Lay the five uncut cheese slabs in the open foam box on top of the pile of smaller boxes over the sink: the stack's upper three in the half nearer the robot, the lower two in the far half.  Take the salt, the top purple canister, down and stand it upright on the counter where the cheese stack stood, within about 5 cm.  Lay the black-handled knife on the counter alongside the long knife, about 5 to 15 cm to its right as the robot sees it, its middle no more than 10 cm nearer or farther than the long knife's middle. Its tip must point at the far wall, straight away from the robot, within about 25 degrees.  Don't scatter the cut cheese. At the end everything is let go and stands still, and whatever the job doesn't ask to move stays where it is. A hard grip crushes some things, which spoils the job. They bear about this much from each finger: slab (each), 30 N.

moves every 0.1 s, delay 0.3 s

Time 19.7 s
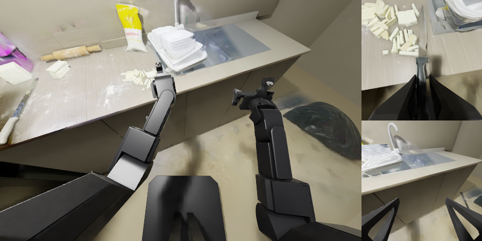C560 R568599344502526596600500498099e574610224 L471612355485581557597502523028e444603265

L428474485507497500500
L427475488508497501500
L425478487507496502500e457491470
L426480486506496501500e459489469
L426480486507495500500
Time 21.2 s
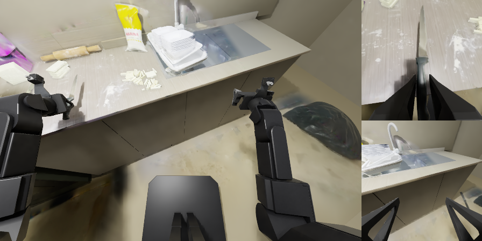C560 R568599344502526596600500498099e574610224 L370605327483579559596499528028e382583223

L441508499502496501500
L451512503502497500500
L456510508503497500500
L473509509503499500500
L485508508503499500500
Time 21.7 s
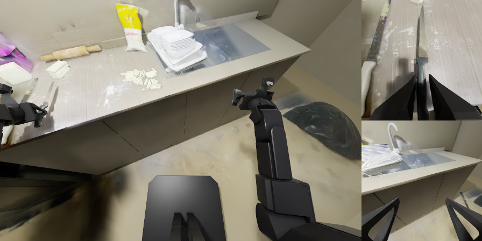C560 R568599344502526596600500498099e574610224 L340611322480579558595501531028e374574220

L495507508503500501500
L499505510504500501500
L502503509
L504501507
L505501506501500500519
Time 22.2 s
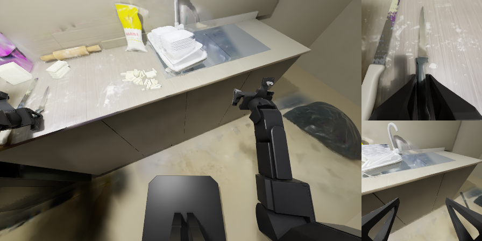C560 R568599344502526596600500498099e574610224 L329618323479578559594500533028e372571224

L505500507501501500519
L506499508502501500513
L507500508
L507500507
L507500506
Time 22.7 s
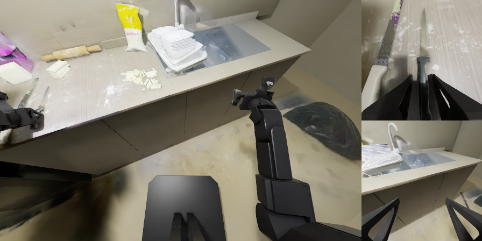C560 R568599344502526596600500498099e574610224 L328618323478577559594501534044e372571225

L505501504
L504501502
L503501501
L502501501
L502501501
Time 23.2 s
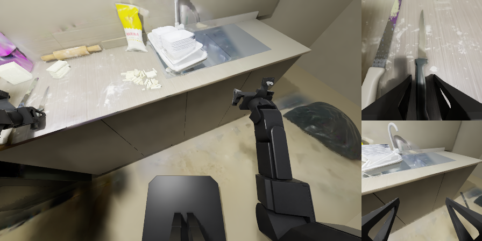C560 R568599344502526596600500498099e574610224 L329618325478577560594501533046e373572226

L502500500
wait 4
L501489499
L502478497
L497464494500502500500
L489452491501503502500
L479448489496510503515
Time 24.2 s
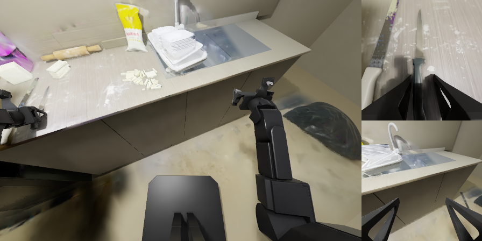C560 R568599344502526596600500498099e574610224 L331618325480578559595500532046e372571225

L475450487491518503515
L465458484488517503519
L466466483488516502512
L471474485491510501512
L473478487493505501507
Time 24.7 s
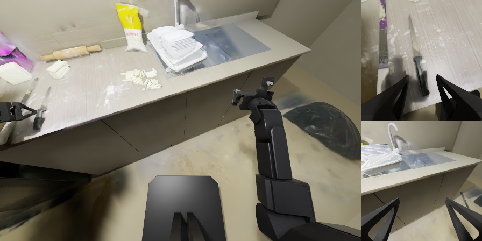C560 R568599344502526596600500498099e574610224 L332605320496584553600499509062e367561224

L481483492497502501500
L484484496500497502500
L487485496501497502500
L489486496
L489485497
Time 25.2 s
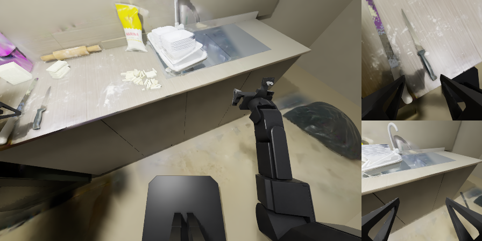C560 R568599344502526596600500498099e574610224 L327599316506591542599498490075e362549231

L489485497
L491487497
L495492499
L497497499
L498497500
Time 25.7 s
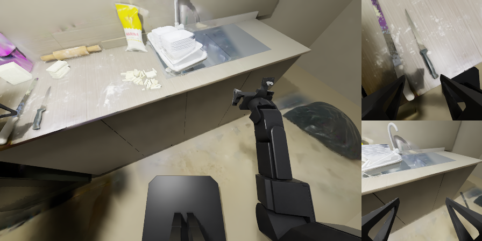C560 R568599344502526596600500498099e574610224 L325597315504591542600499492075e362547231

L498497500
L499498500
L499498500
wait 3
B504503497
B507507494
B510511492
B512515491
B512517490
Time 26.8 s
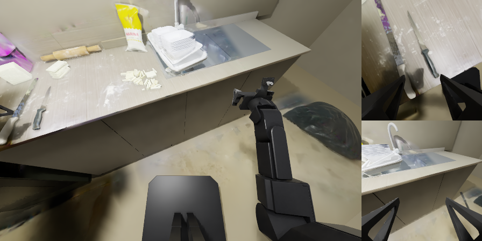C560 R568599344502526596600500498099e574610224 L324596315503591542600500492076e361546231

B511517490
B511517491
B511517491
B511517491
B511517490
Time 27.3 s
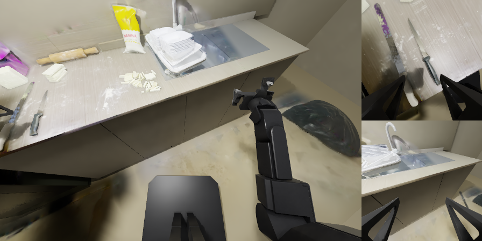C560 R568599344502526596600500498099e574610224 L324596315503591542600500492076e362546230

B511517490
B511517490
B511517490
B511517490
B511517490
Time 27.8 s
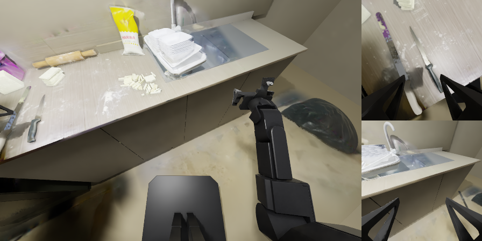C560 R568599344502526596600500498099e574610224 L324596315503591542600500492076e362546230

B511517490
B512517491
B512517491
B512517491
B511517490
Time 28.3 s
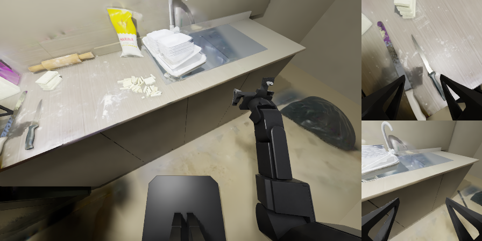C560 R568599344502526596600500498099e574610224 L324596315503591542600500492076e362546230

B511517490
B511517490
B511516490
B511516491
B511516491
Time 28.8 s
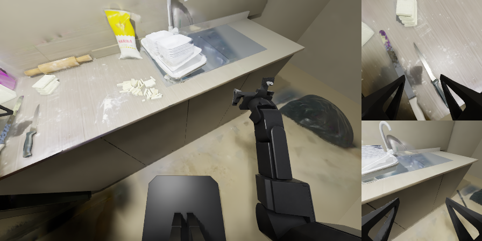C560 R568599344502526596600500498099e574610224 L324596315503591542600500492076e362546230

B511517491
B511517490
B511517490
B511517490
B511517490
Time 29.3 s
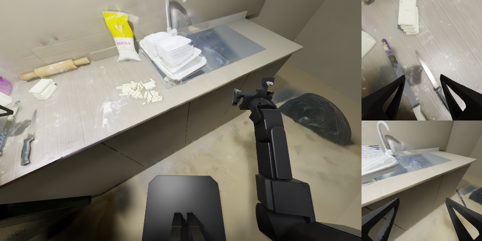C560 R568599344502526596600500498099e574610224 L324596315503591542600500492076e362546230

B511517490
B511517490
B511517490
B511517491
B511517491
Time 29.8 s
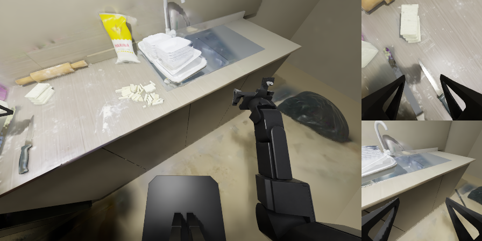C560 R568599344502526596600500498099e574610224 L324596315503591542600500492076e362546230

B511517491
B511517490
B511517490
B511517490
B511517490
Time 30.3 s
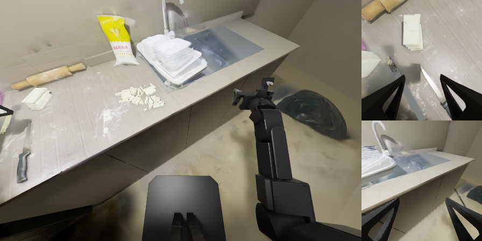C560 R568599344502526596600500498099e574610224 L324596315503591542600500492076e362546230

B511517490
B511517491
B511517491
B511517491
B511517490
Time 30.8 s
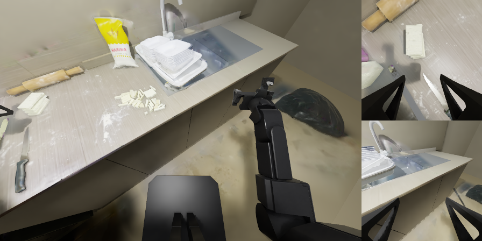C560 R568599344502526596600500498099e574610224 L324596315503591542600500492076e362546230

B511516490
B511516490
B511516490
B511517490
B511517490
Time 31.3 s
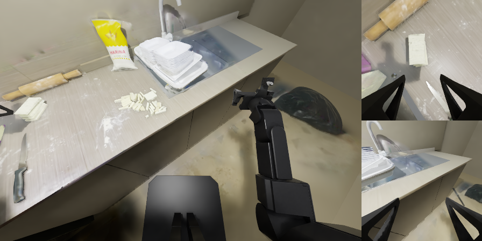C560 R568599344502526596600500498099e574610224 L324596315503591542600500492076e362546230

B511517491
B511517491
B511517491
B508513493
B505509496
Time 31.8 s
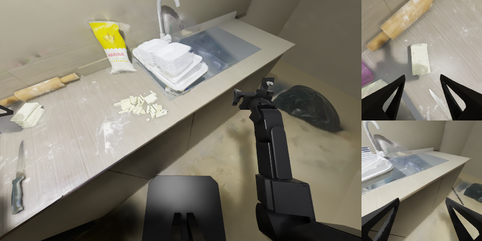C560 R568599344502526596600500498099e574610224 L324596315503591542600500492076e362546230

B502505498
hold
hold
hold
L500509504499499500500
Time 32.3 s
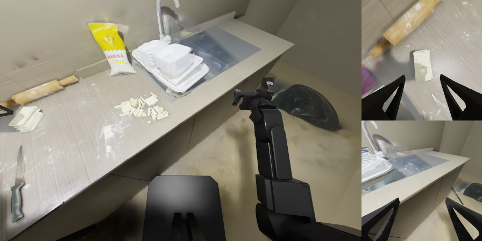C560 R568599344502526596600500498099e574610224 L324596315503591542600500492076e362546230

L501520507499497500500
L504526509500497499500
L508532507
L506526506
L504520506
L504520505
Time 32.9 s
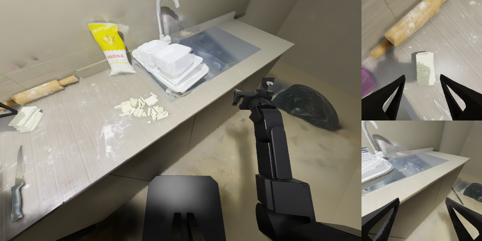C560 R568599344502526596600500498099e574610224 L322601317500590543600502496076e362548232

L505522505
L506517503
L505510501
L505506501499500499495
L504506501499500499495
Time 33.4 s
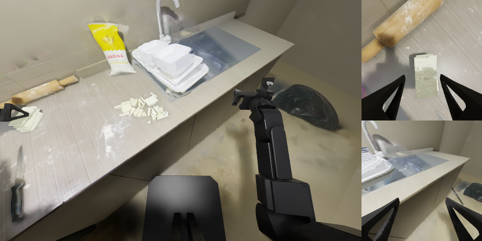C560 R568599344502526596600500498099e574610224 L322608319500590543600501496076e364551237

L505506501499500499492
L505506501499500499492
L505505501499501499492
L504503501500501499492
L501500500500500500492
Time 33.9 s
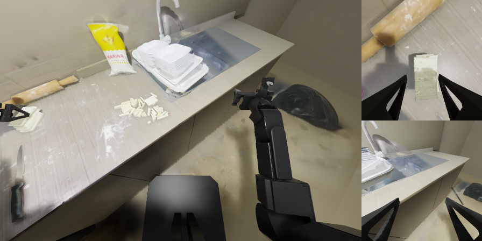C560 R568599344502526596600500498099e574610224 L322609319500590543600501497066e364551237

L500500500500499500492
L500499501500500500492
L501499501500500500492
L501500500500500500492
L501500500500500500495
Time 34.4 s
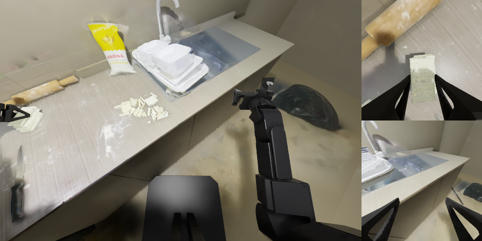C560 R568599344502526596600500498099e574610224 L323610320501591542600500497051e364552238

L500499500500500500495
L500499500500500500506
hold
hold
hold
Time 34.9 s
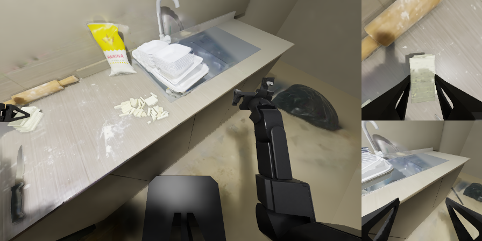C560 R568599344502526596600500498099e574610224 L323610320501591542600500497051e364552238

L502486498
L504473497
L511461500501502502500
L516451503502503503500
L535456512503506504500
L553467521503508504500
